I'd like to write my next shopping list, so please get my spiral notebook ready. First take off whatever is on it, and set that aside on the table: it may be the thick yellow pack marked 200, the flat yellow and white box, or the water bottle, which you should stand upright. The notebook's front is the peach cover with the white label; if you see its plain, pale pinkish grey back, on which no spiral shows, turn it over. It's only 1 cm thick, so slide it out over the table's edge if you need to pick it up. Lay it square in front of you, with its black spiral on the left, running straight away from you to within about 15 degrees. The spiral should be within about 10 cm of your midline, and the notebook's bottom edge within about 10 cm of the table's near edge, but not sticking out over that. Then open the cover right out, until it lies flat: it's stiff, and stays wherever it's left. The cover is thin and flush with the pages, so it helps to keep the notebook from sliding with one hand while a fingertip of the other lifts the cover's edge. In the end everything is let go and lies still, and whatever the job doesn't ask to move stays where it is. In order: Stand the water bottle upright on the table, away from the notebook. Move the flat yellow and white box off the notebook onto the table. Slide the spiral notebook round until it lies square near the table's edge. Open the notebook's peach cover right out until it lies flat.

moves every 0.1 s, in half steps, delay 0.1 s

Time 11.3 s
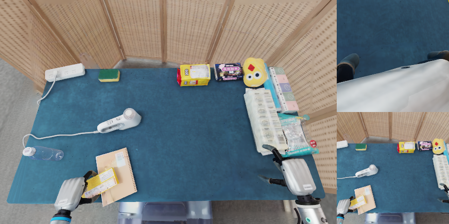C569 R594650257450576541514460591102e616578185 L422675235546588511476501597070e383588188

L384508512500526509500
L386510513500526509500
L389512514501524506500
L389512514501524506500
L419516508499520507500
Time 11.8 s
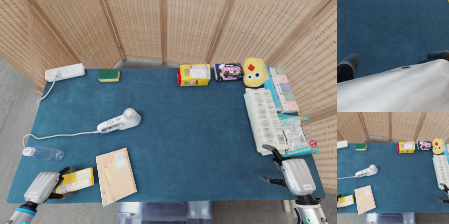C569 R594650257450576541514460591102e616578185 L393678238546589502495500600070e380578193

L452520506501514506500
L486524502501508502500
L494524501
L503516496499500498537
L500506496500500500537
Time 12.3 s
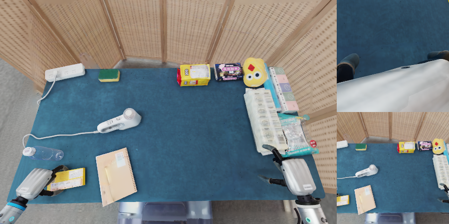C569 R594650257450576541514460591102e616578185 L387682239544590500502500600085e381583194

L498502496498500501519
L499502498498500501505
hold
hold
hold
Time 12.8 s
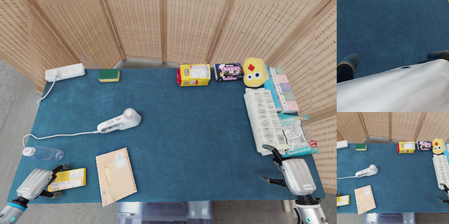C569 R594650257450576541514460591102e616578185 L387682239544590499502500600094e381583194

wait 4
L513472500505506502500
L525446501508512503500
L562456504520528508500
L593478504529542515500
L620490500532548511500
L618492501532548511500
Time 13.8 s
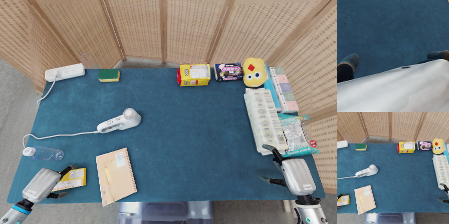C569 R594650257450576541514460591102e616578185 L404675239533594505531484594094e382582195

L613494508532550511500
L606498513530550512500
L596506520533550513500
L588512526532550511500
L551508518519528507500
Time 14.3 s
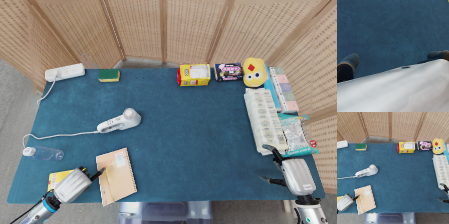C569 R594650257450576541514460591102e616578185 L429676243526595520571467563094e385590200

L520500506506508499500
hold
hold
hold
hold
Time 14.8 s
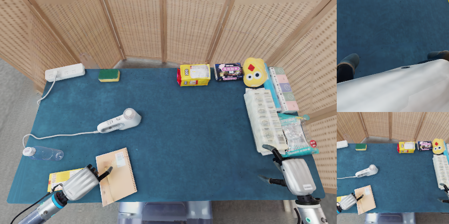C569 R594650257450576541514460591102e616578185 L431676244527594521573466559094e388593202

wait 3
L503514501
L508526503
L521518503
L529506506
L551500495500502500500
L565500482500504500500
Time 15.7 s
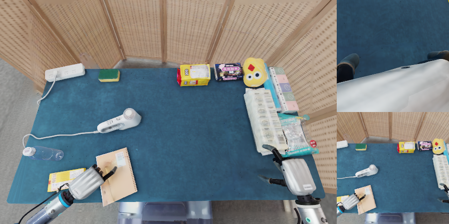C569 R594650257450576541514460591102e616578185 L437679244526594523573466559094e390596203

L575498477496506497500
L577500480499506498500
L579498484500506500500
L580500486499506498500
L581498492499506498500
